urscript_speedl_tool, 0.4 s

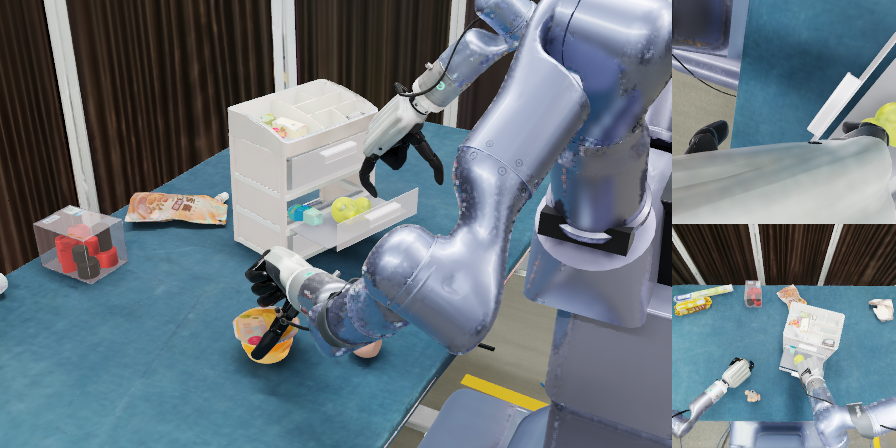R 111 541 1111, 30 94 -17, -90 34 26, 96, tips -6 72 136, -12 152 138, -22 84 85, -38 77 76, -54 79 68. L -101 655 897, -50 86 2, 3 0 100, 103, tips -5 65 140, 3 154 140, 18 82 84, 32 76 70, 49 80 63. Camera 700, 0 48 88, 100 0 0

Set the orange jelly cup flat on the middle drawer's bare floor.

speedl(in_tool([0.006, 0.021, 0.043, -0.10, 0.00, -0.03]), a=5) # right
rq_move(4) # right
set_thumb([0.000, 0.000, 0.000]) # right
set_index([0.000, 0.000, 0.000]) # right
set_middle([0.000, 0.000, 0.000]) # right
set_ring([0.000, 0.000, 0.000]) # right
set_little([0.000, 0.000, 0.000]) # right
speedl(in_tool([0.000, 0.000, 0.000, 0.01, 0.00, -0.02]), a=5) # left
rq_move(105) # left
set_thumb([0.000, 0.027, -0.015]) # left
set_index([0.006, -0.028, 0.006]) # left
set_middle([0.000, 0.000, 0.000]) # left
set_ring([0.000, 0.000, 0.000]) # left
set_little([0.000, 0.000, 0.000]) # left
